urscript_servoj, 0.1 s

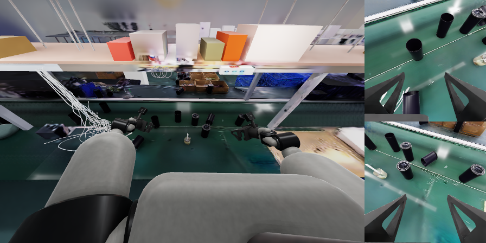R joints 28 43 29 -139 26 52 -32, 480 -291 186, 70 32 -64, 42 -91 1, 89. L joints 8 41 10 -118 17 50 -32, 552 302 149, 64 -30 -71, -43 -90 0, 89. Torso joints 701. Base. Camera 63 58 673, 71 0 -71, 1 -100 1
servoj([0.4833, 0.7516, 0.5009, -2.4335, 0.4491, 0.9105, -0.5500]) # right
rq_move(3) # right
servoj([0.1432, 0.7130, 0.1784, -2.0545, 0.2899, 0.8663, -0.5669]) # left
rq_move(2) # left
set_torso([0.701])
set_base([0.000, 0.000, 0.0000])

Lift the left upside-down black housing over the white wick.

set_base([0.010, 0.000, 0.0000])
